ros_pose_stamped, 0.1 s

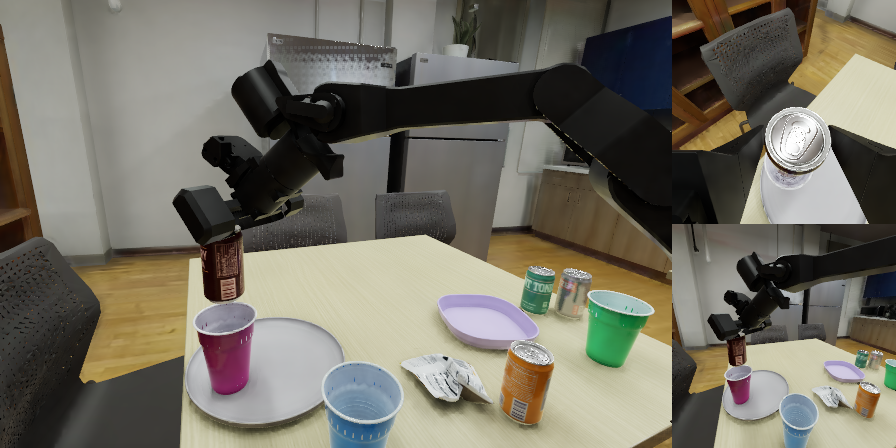R 485 393 259, 60 48 -64, 63 -78 0, 54. Camera 19 425 393, 88 -39 -26, -40 -92 3
pose: {position: {x: 0.4847, y: 0.3930, z: 0.2586}, orientation: {x: -0.853, y: -0.303, z: -0.400, w: 0.142}}
gripper: {position: 0.0540}

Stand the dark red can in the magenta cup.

pose: {position: {x: 0.4842, y: 0.3935, z: 0.2534}, orientation: {x: -0.853, y: -0.303, z: -0.401, w: 0.142}}
gripper: {position: 0.0475}
